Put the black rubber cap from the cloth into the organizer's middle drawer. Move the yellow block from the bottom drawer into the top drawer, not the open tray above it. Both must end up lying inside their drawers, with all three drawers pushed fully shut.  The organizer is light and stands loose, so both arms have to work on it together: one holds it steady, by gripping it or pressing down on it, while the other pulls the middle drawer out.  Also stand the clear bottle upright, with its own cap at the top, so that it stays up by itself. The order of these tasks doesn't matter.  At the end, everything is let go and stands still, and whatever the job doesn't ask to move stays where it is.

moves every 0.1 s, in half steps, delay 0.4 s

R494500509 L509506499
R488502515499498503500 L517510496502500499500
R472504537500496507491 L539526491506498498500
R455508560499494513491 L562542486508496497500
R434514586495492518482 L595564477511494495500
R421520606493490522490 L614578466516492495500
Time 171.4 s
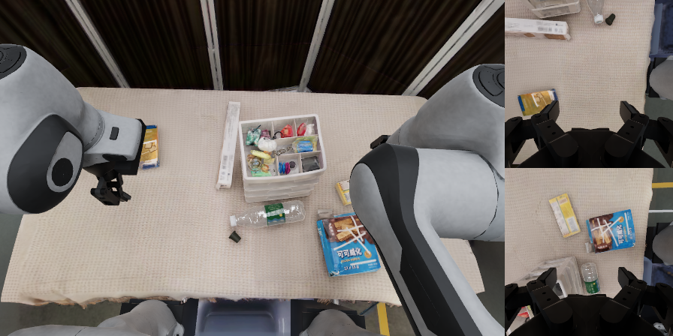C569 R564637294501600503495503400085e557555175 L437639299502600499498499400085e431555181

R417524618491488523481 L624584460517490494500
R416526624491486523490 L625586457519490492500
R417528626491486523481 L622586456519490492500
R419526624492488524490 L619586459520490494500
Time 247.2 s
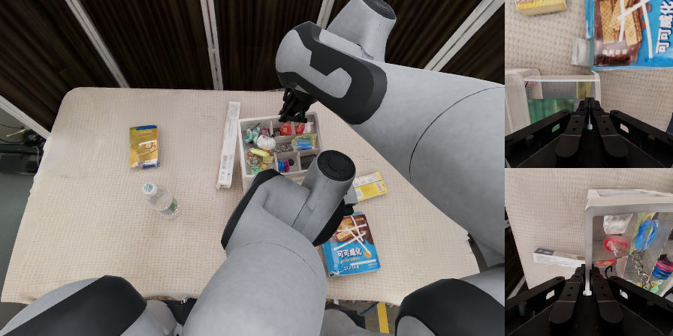C569 R522656348465594497512502401005e555552239 L540697289501600491514491401002e480561224

R500520486 L510522515503502501499
R500520486 L511522514
R500520486 L511520514
R500520486 L510518512
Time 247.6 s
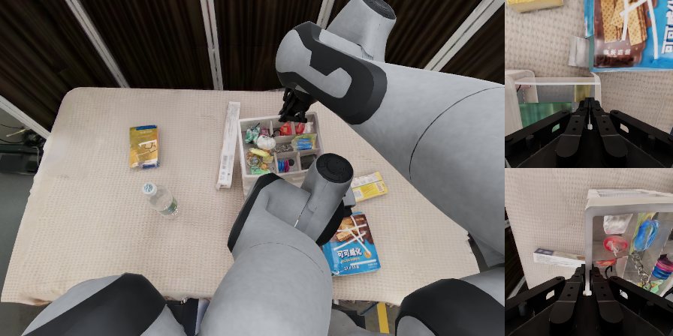C569 R522656348465594497512502401005e555552239 L541700288501600491514490401002e482563225

R500520486 L510514512
R500520486 L509510513
R500520486 L509508513
R500520486 L509508513
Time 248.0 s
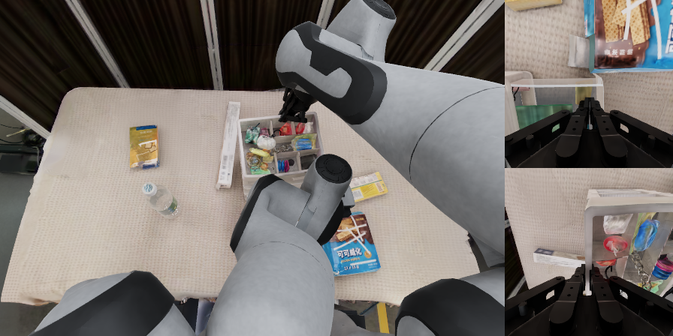C569 R522656348465594497512502401005e555552239 L541702289501599490513490401002e483564225

R500520486 L508508512
R500520486 L507506510
R500520486 L504504507
R500520486
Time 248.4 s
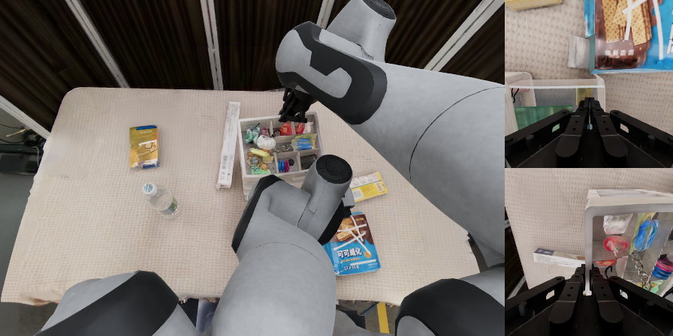C569 R522656348465594497512502401005e555552239 L541703289501600490513490401002e484565225

R500520486
R500520486 L499496498
R500520486 L498496497
R500520486 L498496497
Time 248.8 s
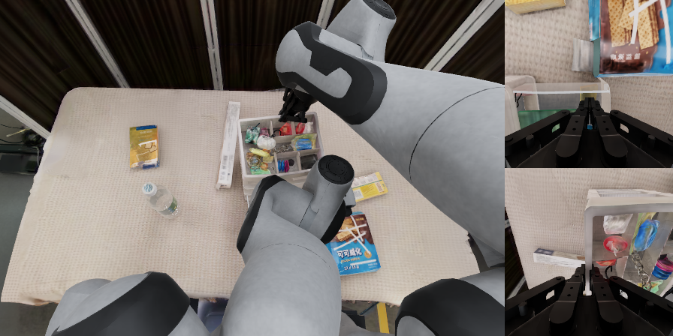C569 R522656348465594497512502401005e555552239 L542704290501600492513492401002e486566225

R500520486 L498496497
R500520486 L498496497
R500520486 L498496497
R500520486 L498496497
R500520486 L498496497
R500520486 L498496497
R500520486 L498496497
R500520486 L498496497
R500520486 L498498497
R500520486 L498498497
R500520486 L496498498
R500520486 L496498498
R500520486 L496504498
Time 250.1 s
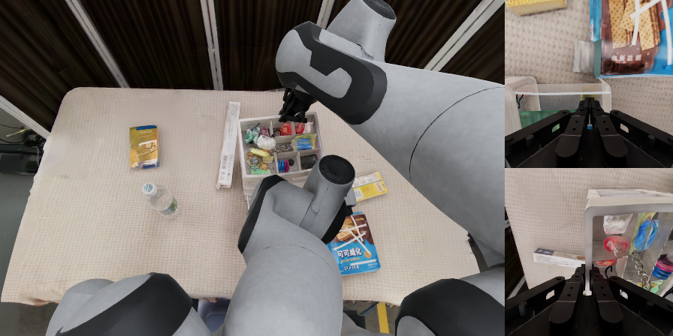C569 R522656348465594497512502401005e555552239 L542704290501600492513492401002e486566225

R500520486 L498510497
R500520486 L499512498
R500520486 L500516500
R500520486 L503520501
R500520486 L503520501
R500520486 L504520502
R500520486 L505518504
